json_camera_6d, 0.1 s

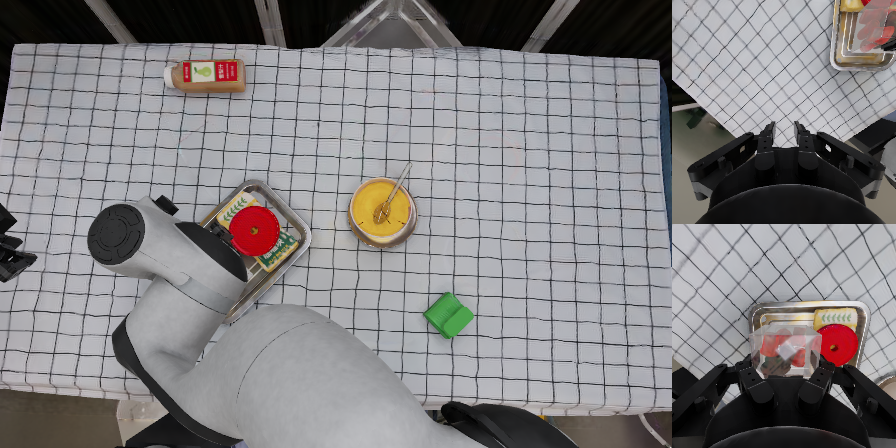R -232 70 822, 2 18 98, 71 -70 11, 77. L -512 44 742, 0 17 98, 72 68 -12, 30. Camera 911, 0 -17 -99
{"right": {"position": [-0.232, 0.070, 0.822], "rotation": [-0.706, -0.693, 0.144, 0.708, -0.698, 0.112], "gripper": 0.077}, "left": {"position": [-0.512, 0.044, 0.742], "rotation": [0.689, -0.713, 0.127, 0.725, 0.679, -0.120], "gripper": 0.030}}

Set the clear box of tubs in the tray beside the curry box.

{"right": {"position": [-0.246, 0.065, 0.846], "rotation": [-0.707, -0.696, 0.125, 0.707, -0.697, 0.119], "gripper": 0.037}, "left": {"position": [-0.512, 0.044, 0.742], "rotation": [0.689, -0.713, 0.127, 0.725, 0.678, -0.120], "gripper": 0.030}}
